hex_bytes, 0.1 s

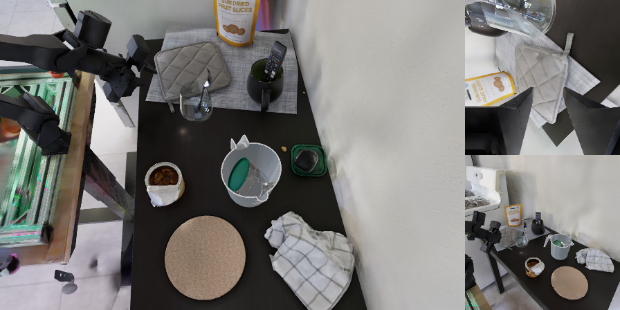R -229 630 561, 65 70 31, -63 72 -30, 39. Camera 714, 0 89 45, 100 0 0

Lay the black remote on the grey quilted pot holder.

83A7497FF81081573186D
